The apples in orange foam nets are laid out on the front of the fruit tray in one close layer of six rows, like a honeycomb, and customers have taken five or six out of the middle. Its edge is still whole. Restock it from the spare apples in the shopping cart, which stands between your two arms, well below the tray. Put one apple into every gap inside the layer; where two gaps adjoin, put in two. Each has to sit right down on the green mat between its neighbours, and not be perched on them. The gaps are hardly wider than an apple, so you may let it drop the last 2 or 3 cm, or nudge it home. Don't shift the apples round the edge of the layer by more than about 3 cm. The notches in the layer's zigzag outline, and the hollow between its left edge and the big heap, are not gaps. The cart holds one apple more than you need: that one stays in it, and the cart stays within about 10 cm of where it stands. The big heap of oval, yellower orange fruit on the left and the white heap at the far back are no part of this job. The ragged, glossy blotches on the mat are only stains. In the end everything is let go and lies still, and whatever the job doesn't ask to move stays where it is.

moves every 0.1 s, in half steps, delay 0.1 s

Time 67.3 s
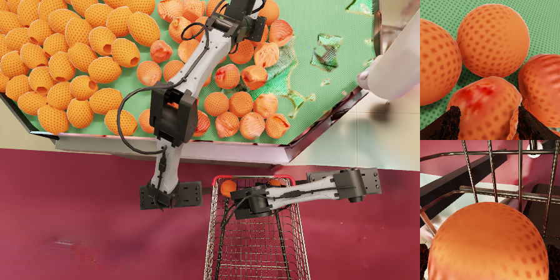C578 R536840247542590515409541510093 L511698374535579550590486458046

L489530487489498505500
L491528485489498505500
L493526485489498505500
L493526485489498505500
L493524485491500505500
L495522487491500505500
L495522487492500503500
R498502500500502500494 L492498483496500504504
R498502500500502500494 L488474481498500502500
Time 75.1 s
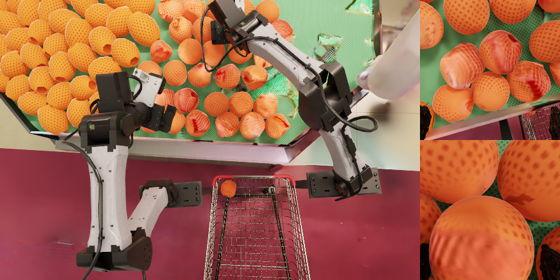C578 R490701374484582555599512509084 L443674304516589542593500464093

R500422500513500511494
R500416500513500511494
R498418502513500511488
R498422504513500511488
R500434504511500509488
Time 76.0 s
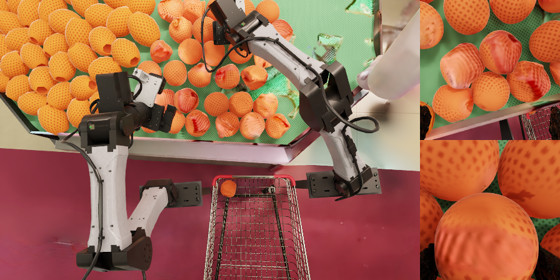C578 R490701374484583554599513509073 L443674304516589542593500464093

R497484506504500502504
R497482506
R499484506
R499482506
R499482506
R499482506
R497482506
R497484506
R497484506
R499484506
R498484504
R500484504
R498484504
R498484504
R500484504
R498486504
R498486504
R500486504
R500486504
R500486504
R498486504
R498486504
R500486504
R498486504
R500488504
R498488504
R498496504502500500500
R498506504
R498512504500500500500
R498516504
R498516504
R498516504
R498516504
R498516504
R498516504
R498516504
R498516504
R498516504
R498516504
R498514504
R498514504
R498514504
R498514504
R498488504504500502514
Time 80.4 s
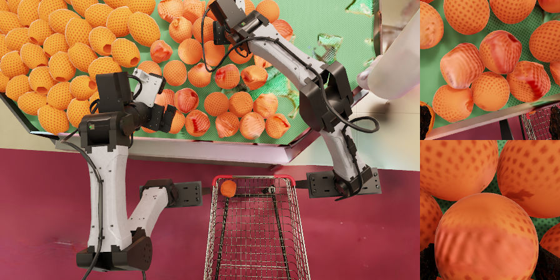C578 R490701374484583554599513509073 L443674304516589542593500464093

R498462504508500505500
R512414483508494503500
R525372454506488501491
R547332416501480492508
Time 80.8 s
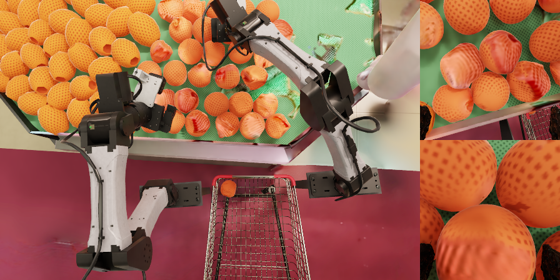C578 R491697375483580557598514510083 L443674304516589542593500464093

R564314386495474485512
R564344380490472481509
R558386385484474478500
R539438407482478480500
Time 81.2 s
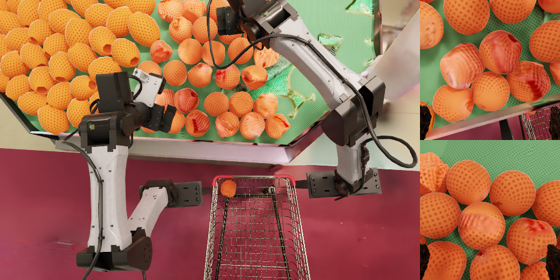C578 R499669365480577560598511518093 L443674304516589542593500464093

R530470425480482482500
R518486438483486486500
R511482447487488493500
R505480454490490497500
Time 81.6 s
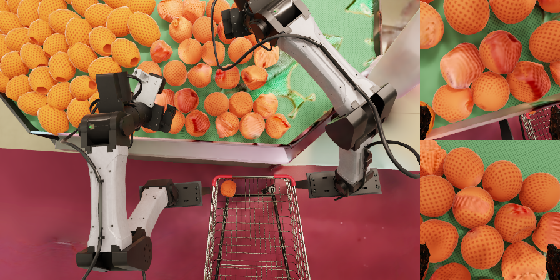C578 R502668361484581556598505521093 L443674304516589542593500464093

R502478458490490497500
R502476460492492499500
R502476460492492499500
R500480464492492499500
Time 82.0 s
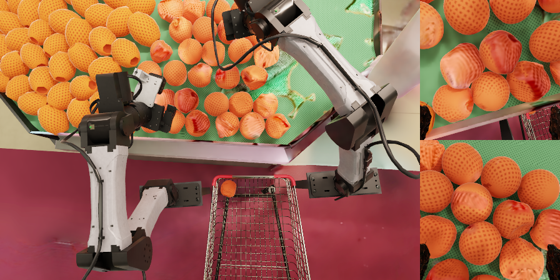C578 R503668360484582555597504522093 L443674304516589542593500464093

R501484470494494499500
R502490478
R499500486
R497506492
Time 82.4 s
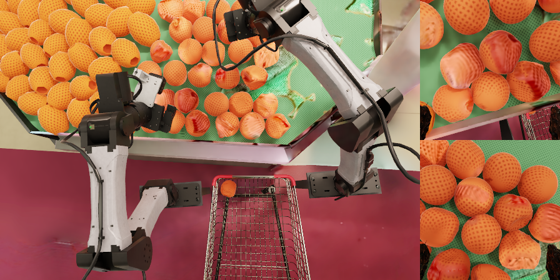C578 R504664357483583553597505524093 L443674304516589542593500464093

R494510497
R494508499
R496508502
R498508504
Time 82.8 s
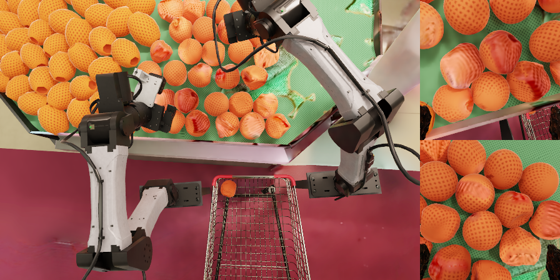C578 R503664356483584552597505524093 L443674304516589542593500464093

R498508504
R498508504
R498508504
R500506504
R498506504
R500506504
R500506504
R500506504
R498506504
R500506504
R498506504
R500506504
R500506504
R500506502
R498504502
R500504502
R500504502
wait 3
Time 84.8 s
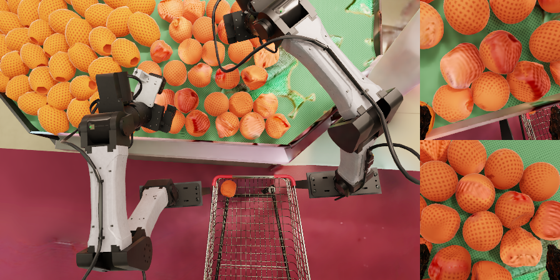C578 R503665356483584552597505524093 L443674304516589542593500464093

done
